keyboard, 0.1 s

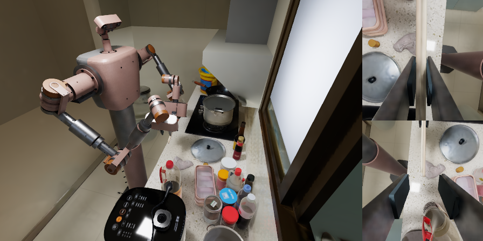R -78 581 732, 9 89 44, 98 0 -19, 37. L -45 661 894, -7 94 -33, -98 0 20, 9. Camera 907, 0 56 83, 100 0 0

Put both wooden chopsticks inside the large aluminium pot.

R> x1 L> x9
